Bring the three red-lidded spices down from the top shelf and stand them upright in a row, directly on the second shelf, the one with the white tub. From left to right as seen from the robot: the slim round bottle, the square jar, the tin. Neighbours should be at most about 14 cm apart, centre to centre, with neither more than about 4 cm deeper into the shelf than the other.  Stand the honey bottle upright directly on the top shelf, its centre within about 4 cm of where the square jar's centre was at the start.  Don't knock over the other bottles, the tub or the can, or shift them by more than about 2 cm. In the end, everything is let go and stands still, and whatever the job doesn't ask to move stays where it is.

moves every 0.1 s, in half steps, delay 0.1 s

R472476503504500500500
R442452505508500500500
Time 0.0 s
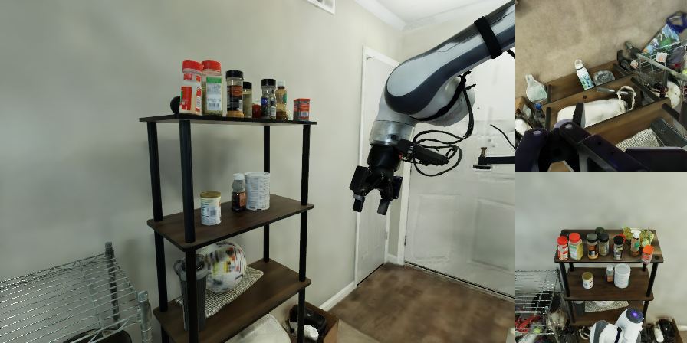C509 R565554399478597492414477455087e640456305

R408424510512502500500
R386404513514502500500
R376396513516504502500
R376398515514506500500
R378400515514508500500
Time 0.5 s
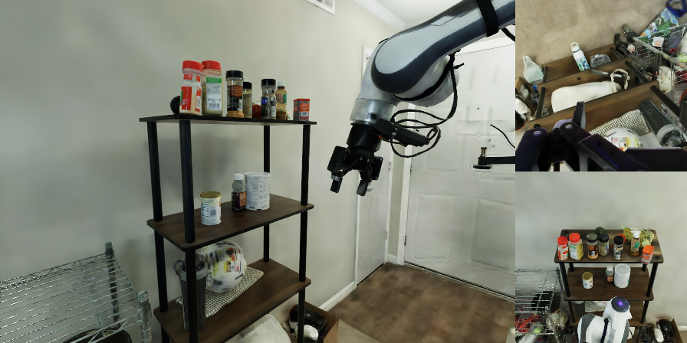C509 R547539400476597503414480453087e637456306

R380400517514508498500
R382400517516510498500
R382400517516512498500
R384398515518514498500
R384398513518514498500
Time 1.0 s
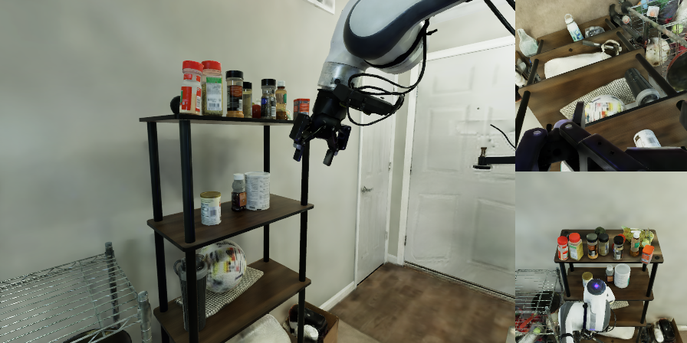C509 R525521401475596516412484456087e630454309

R384396511520516498500
R384394511520518498500
R384394513522522497500
R386392515524522499500
R386392515526524499500
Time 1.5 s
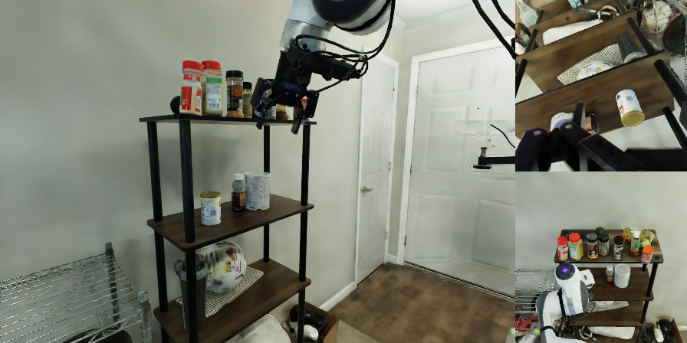C509 R504502400477592533408490463087e621454314

R386392515528524501500
R384390513532524501500
R382388511534524503500
R382386509536522503500
R382386509536520505500
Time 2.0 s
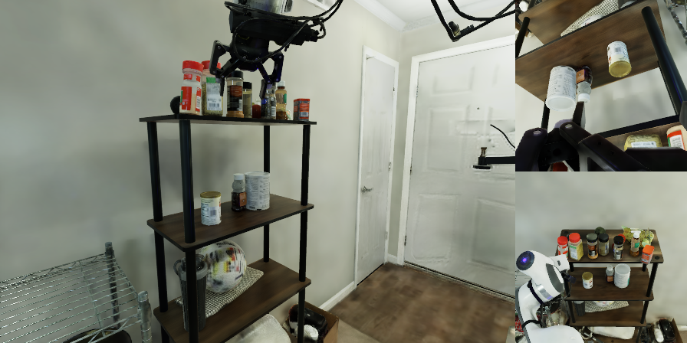C509 R485482400481581556404497473087e607455322

R380386507538518507500
R378388505538516507500
R386400505536512507500
R396412505530510507500
R428446508518508506500
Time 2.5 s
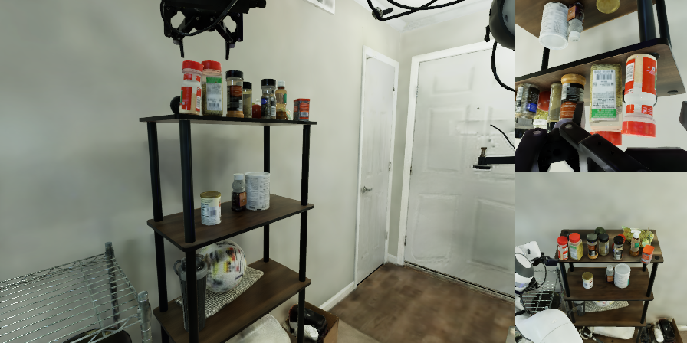C509 R466462398484560578402502479087e591461332

R456470509506506504500
R480486510498506504500
R494488510498504502500
R500488506
R502488502
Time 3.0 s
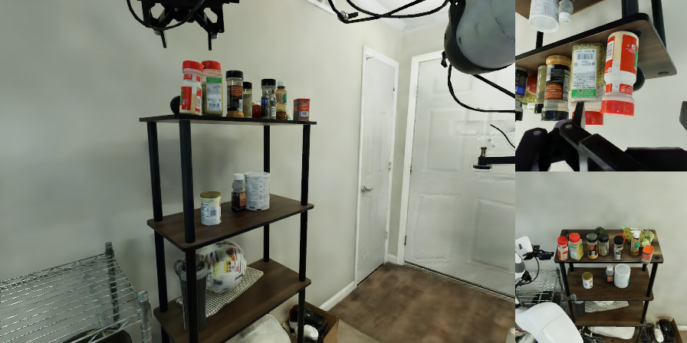C509 R460460400485557580402500481087e581466334

R500492498
R498496498
hold
hold
hold
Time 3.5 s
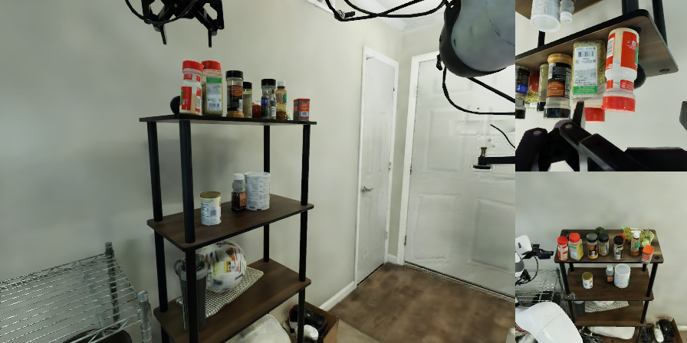C509 R460458399485558580402500482087e580467334

hold
hold
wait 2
R497514522
R491528546500496500500
R486540568
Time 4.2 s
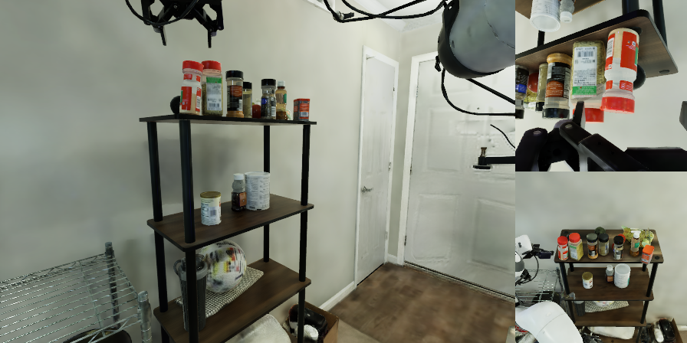C509 R460459400486558580402501482087e580467335

R480550581500492502500
R480552579500492502500
R482552568498492502500
R485546556498494502500
R487542546
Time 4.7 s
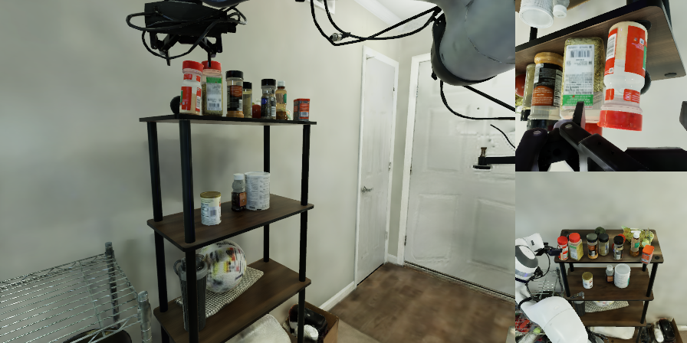C509 R456467415484557580402501479087e579469340

R489536540
R491534536
R493532532
R493530530
R493526528
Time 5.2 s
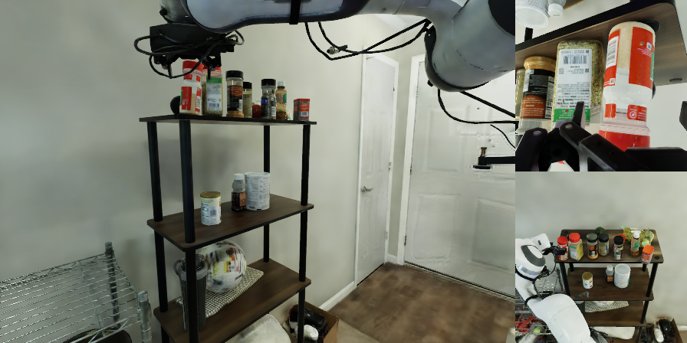C509 R455472421483557580402501479087e578470343

R495524526
R495522524
R495520522
R496516516
R496510512
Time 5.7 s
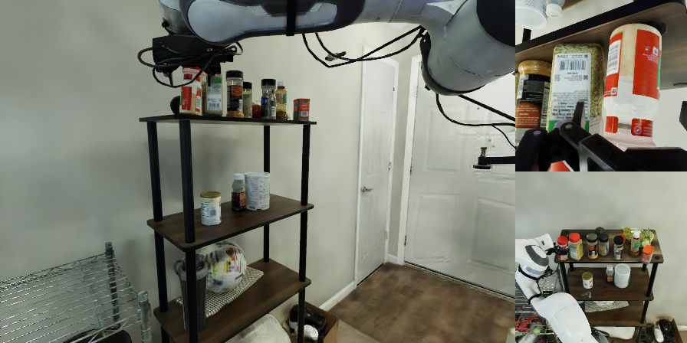C509 R454475425483558580402501479087e577471345

R498508508
R498504506
R498504506500496502460
R498504506500496502460
R500506504498498502460
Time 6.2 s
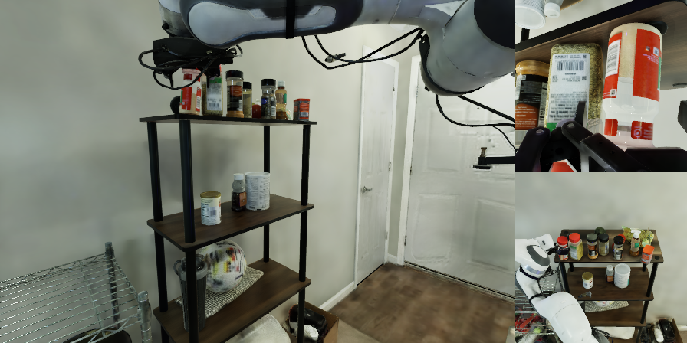C509 R453475426482557580402501478075e577472345

R504506500498498500460
R506504498500500500460
R506500498500500500460
R506500496500500500460
R506500498500500500460
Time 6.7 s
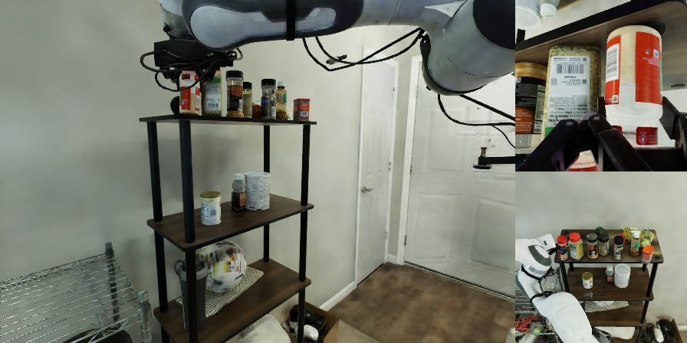C509 R453476427481558579403500477052e577471345

R506500498500502500460
R504500498
hold
hold
hold
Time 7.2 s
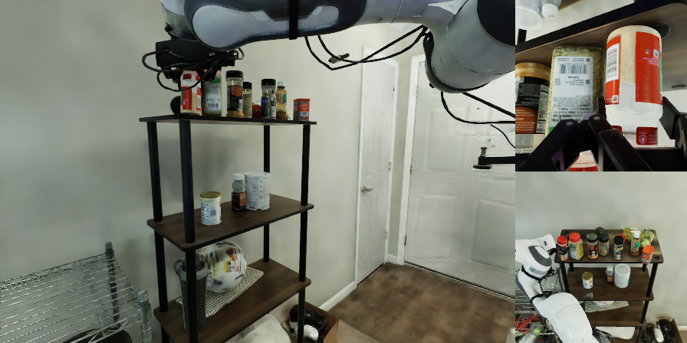C509 R454476426481558579403500477051e578471345

R500492498
R500484496
R502470494
R502456492
R500460492
R498470494
R496482498
R494490502
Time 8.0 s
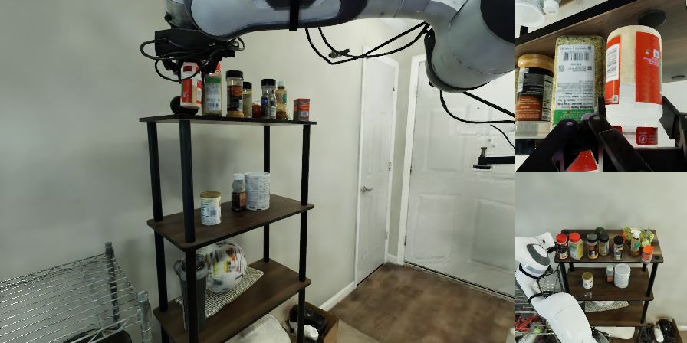C509 R455471425481557580402499478051e578471344

R494492502
R494494502
R492494502
R492494504
R494496506
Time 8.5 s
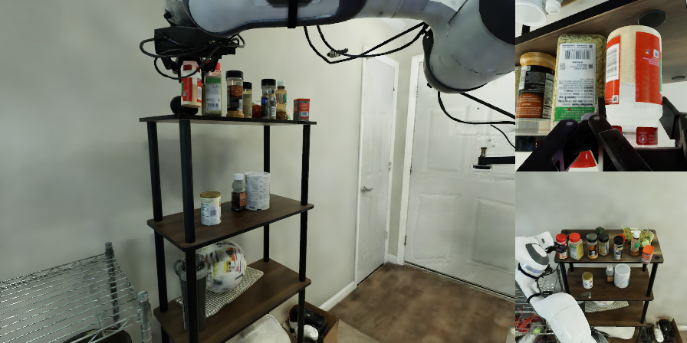C509 R455471425482558580403500478051e577471344

R496496506
R498496504
hold
hold
hold
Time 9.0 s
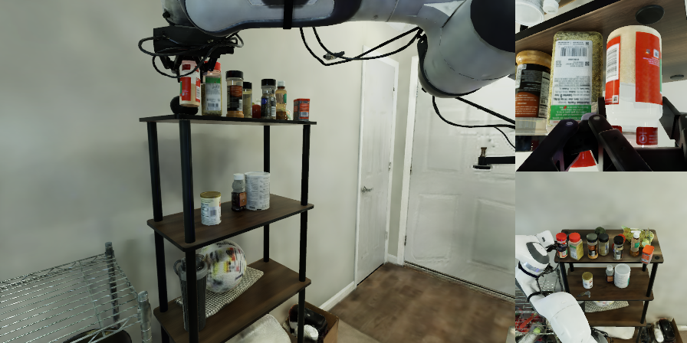C509 R454471426482558579403500478051e576472344

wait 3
R515496474502498500490
R527490449502496500490
R540488423500492498490
R552488405498488500490
R560492401498486500490
R578518426500484500490
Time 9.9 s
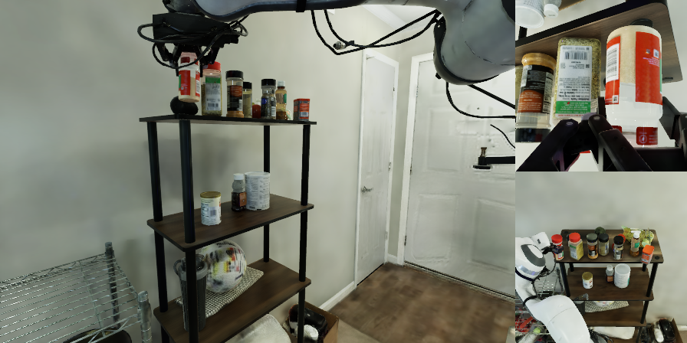C509 R456467414478559577404500472051e583466339

R591546452500484500490
R587558474500488498490
R588574502500488498490
R583582520500488498490
R581588532500484498490
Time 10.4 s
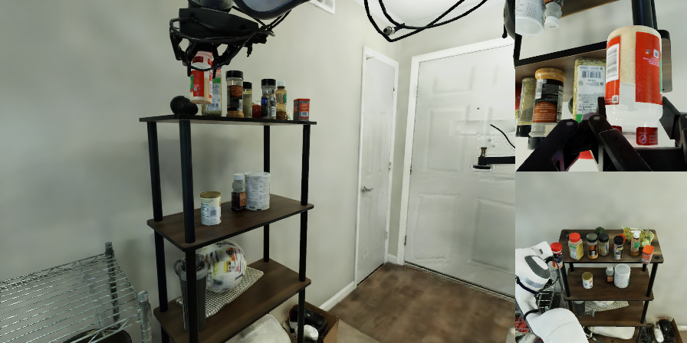C509 R466473410471560574407500463051e598458331

R567570524500488498490
R565570524498488498490
R563570520498486500490
R565576524496482500490
R556562519498486500490
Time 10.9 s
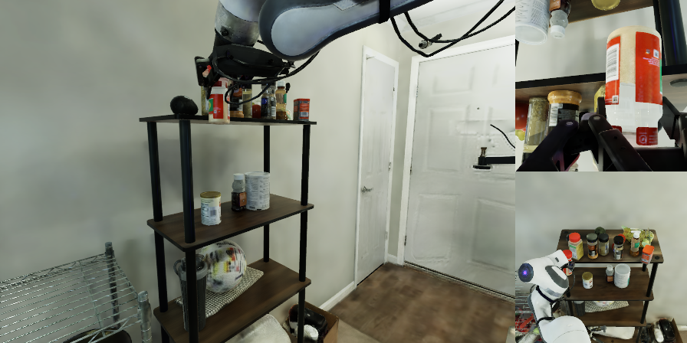C509 R475485418465561571410501456051e606455327

R561564521496486500490
R561566521496484500490
R563572524496480500490
R554558519496486502490
R557560521496486502490
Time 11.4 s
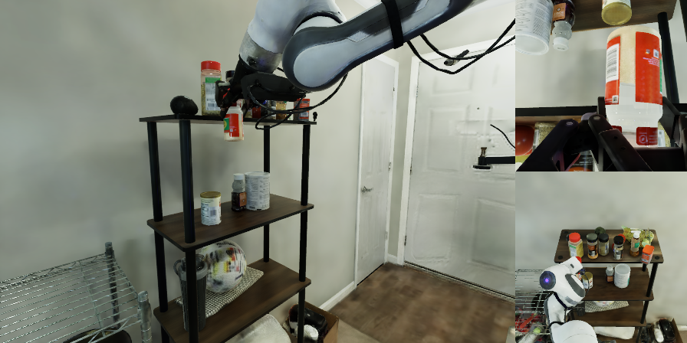C509 R483496425460563566415502447051e611454325

R556562519496484502490
R561570525496482500490
R550556515498486502490
R546560517498488502490
R542562519496488502490
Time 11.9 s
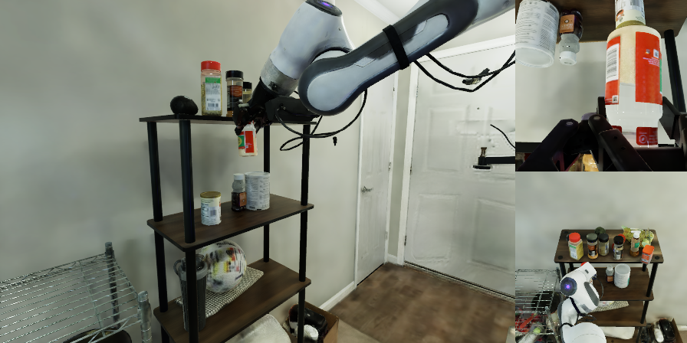C509 R490506432455565562420502440051e613454326

R545572525496486502490
R534558519496488502490
R527564525498490504490
R521568530498492504490
R519578538498492504490
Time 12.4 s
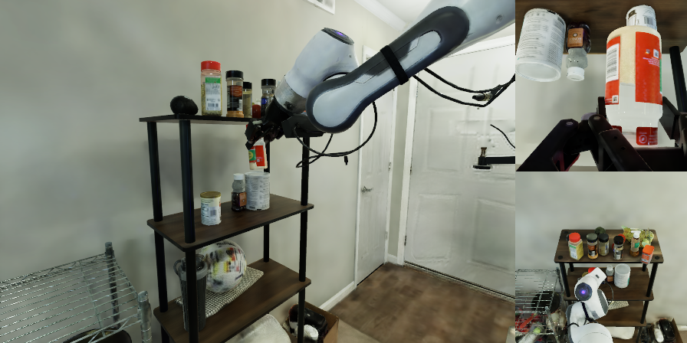C509 R496517438452566558425502434051e612454330

R515562530498494504490
R509564534500496506490
R505566538500496508490
R503574544500496508490
R505560536500498506490
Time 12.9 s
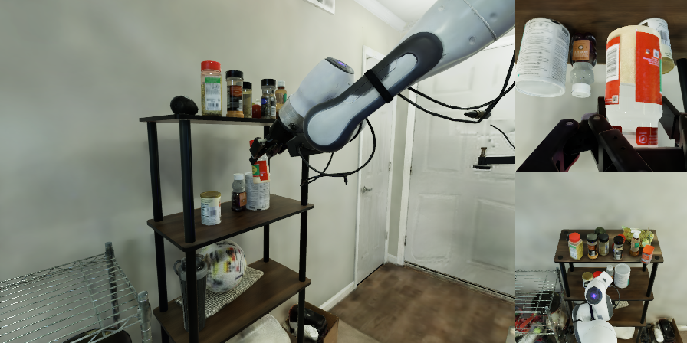C509 R498529446449566555427501432051e608456336

R499562540504500506490
R495562544504502508490
R491568554506504510490
R491554548504504508490
R489556554506506510490
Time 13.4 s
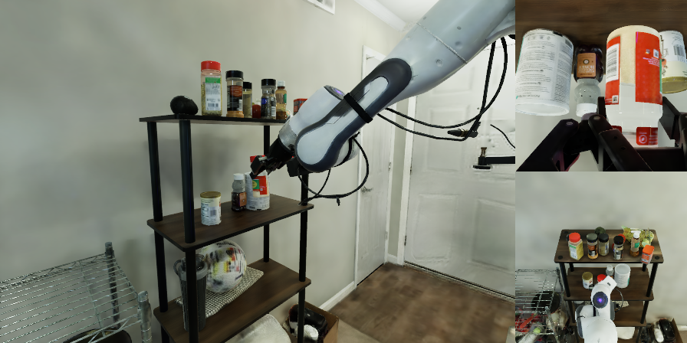C509 R497542452448565556428502431051e601460344

R487558560506506512490
R490562564508506512490
R491550552506506510490
R491548548506506510490
R493540544504506510490
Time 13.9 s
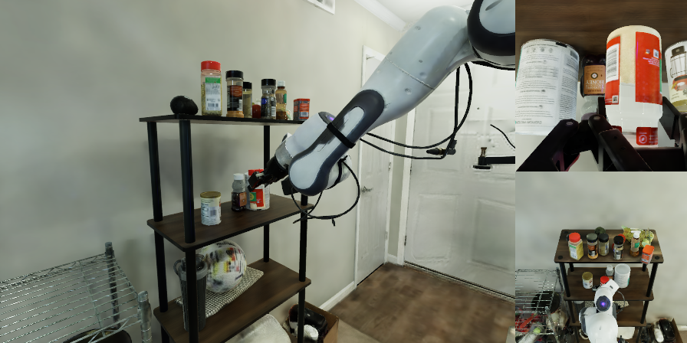C509 R495553460447561559426502432051e593466352

R493534540504506508490
R497530536504506508490
R499522530504504508490
R501518524504504508490
R500516518502504508490
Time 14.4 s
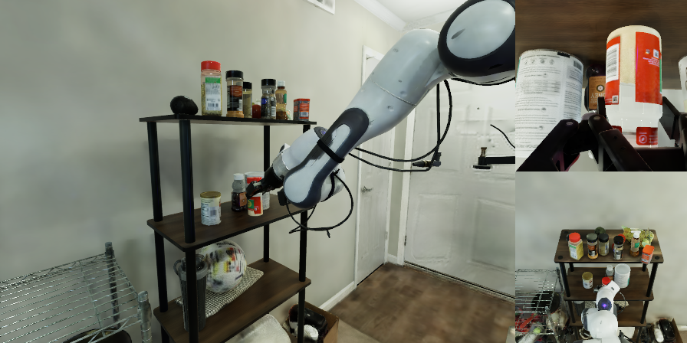C509 R494559465447560560426502433051e588470358

R504514516502504506490
R504514516502504506490
R506514514502504506490
R506514514502504506490
R508510514502504506490
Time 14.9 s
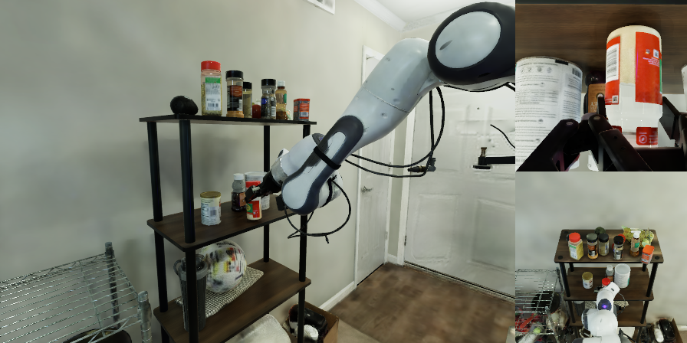C509 R493563466447560560426502433051e587473359

R508504512502504506490
R508498512502504506490
R510498510500504506490
R510498510500504506490
R510498508500504506490
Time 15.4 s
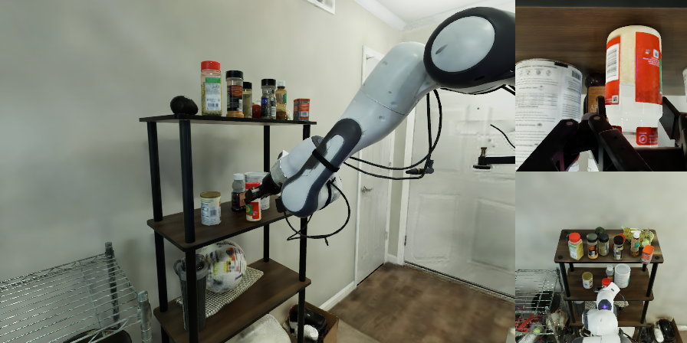C509 R493564466447559560426502433051e586474360

R508498506500504506490
R504500502500502504523
R500500496500502502523
R500500494500500502523
R500500494500500500516
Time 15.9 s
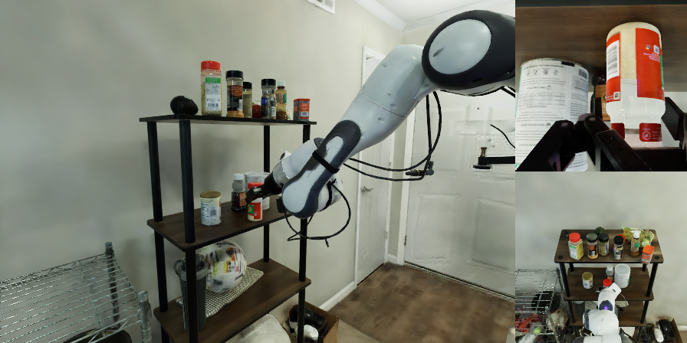C509 R494563468446557562425500434066e586474361

R502502494498500500508
R504504496
R504504496
R504504498
R504504498
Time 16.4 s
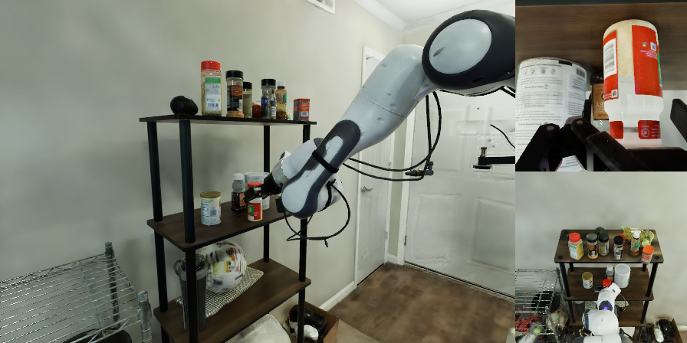C509 R493563467446557562425500434074e586474361

R504502498
hold
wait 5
R512486488
R521476475
R541456453496500496500
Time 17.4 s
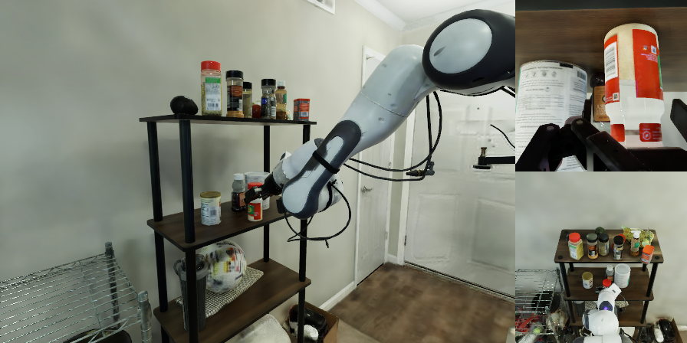C509 R494563467446557562425500434074e588472359

R556438433492500492500
R560412417486498486506
R560392405482498480506
R540370405482498480500
R520360409482498482500
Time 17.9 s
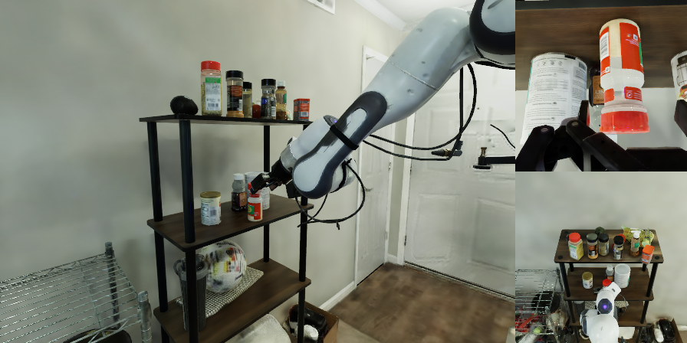C509 R501549456450565557425500434080e598462348

R500358420486500486500
R486364430488502490500
R473368443492506492500
R461370453494510496500
R449370457496514498500
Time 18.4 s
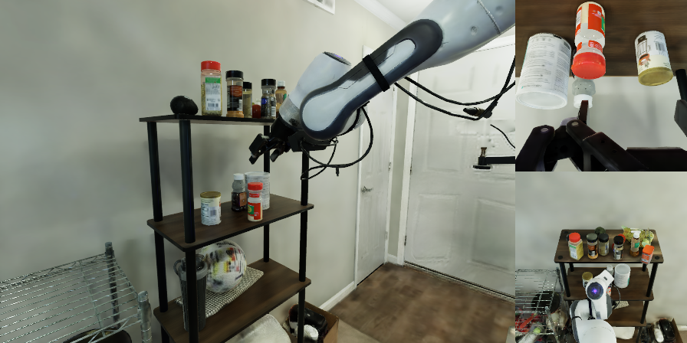C509 R499522441454573551425500433080e610455332

R443370459498518498500
R437370462500522498500
R435368462500524500500
R433368464500524502500
R431366466502522502500
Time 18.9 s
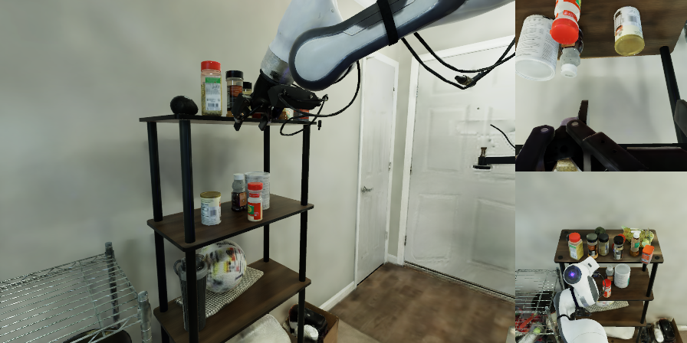C509 R490501430460574554420501440080e612454328

R431366470502522502500
R427368474504522504500
R428366484506522506500
R428364492508524506500
R438372504508524506500
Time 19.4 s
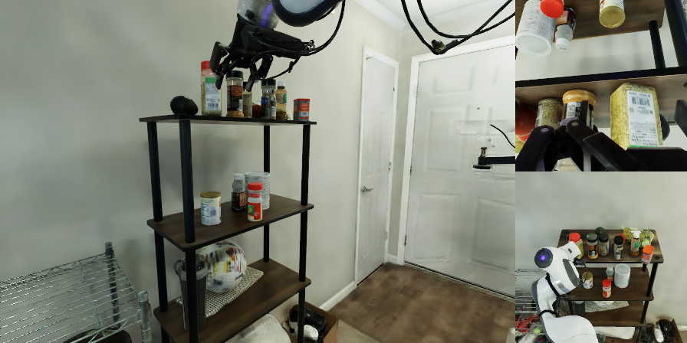C509 R480473418466571561414502450080e608455328

R444382513506524508500
R457420521504518506500
R465456527502512506500
R471484529502508504500
R477496527502508502500
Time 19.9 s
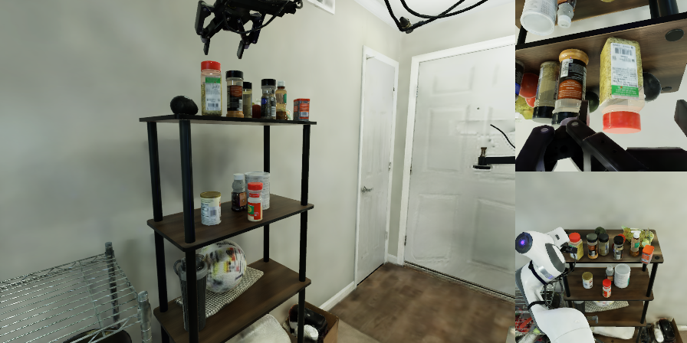C509 R475459417469569565410501456080e600457332

R483498522502508502500
R484496516500506502500
R486494512
R490492508
R496492506
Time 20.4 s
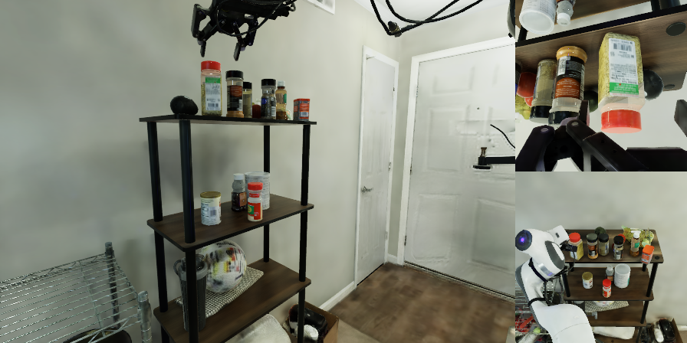C509 R473459420470569566409500458080e597458334

R500494504
R504498502
R504500500
R504502500
R504502498
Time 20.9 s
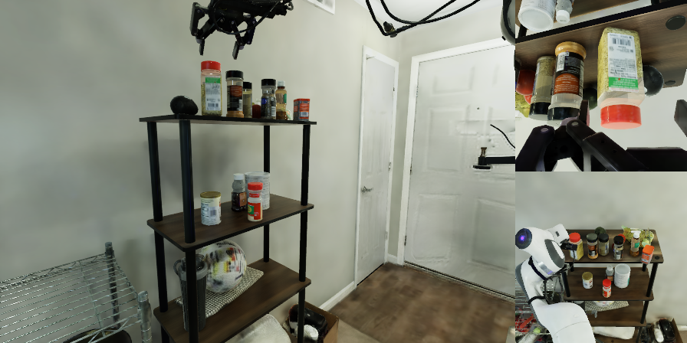C509 R473458420470569566409500459080e596459335

R504502498
R504502498
R504502498
R504502498
R504502498
R504502498
R504502498
R504502498
R504502498
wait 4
